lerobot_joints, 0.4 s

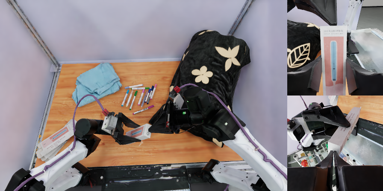R joints 41 67 76 -47 -33 69, 143 -20 336, 13 85 -52, -11 -50 -86, 0. L joints -31 64 25 61 67 -20, 143 29 274, -16 -98 15, -99 16 2, 48. Camera -34 21 902, 49 -2 -87, -2 -100 1
{"right_j1.pos": 41.3, "right_j2.pos": 66.7, "right_j3.pos": 76.0, "right_j4.pos": -47.0, "right_j5.pos": -32.9, "right_j6.pos": 68.7, "right_grip.pos": 0, "left_j1.pos": -31.4, "left_j2.pos": 64.1, "left_j3.pos": 24.6, "left_j4.pos": 60.9, "left_j5.pos": 66.6, "left_j6.pos": -20.2, "left_grip.pos": 54}

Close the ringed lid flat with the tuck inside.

{"right_j1.pos": 41.2, "right_j2.pos": 66.7, "right_j3.pos": 78.4, "right_j4.pos": -48.9, "right_j5.pos": -33.6, "right_j6.pos": 67.9, "right_grip.pos": 0, "left_j1.pos": -31.4, "left_j2.pos": 64.1, "left_j3.pos": 24.6, "left_j4.pos": 61.0, "left_j5.pos": 66.6, "left_j6.pos": -20.2, "left_grip.pos": 42}
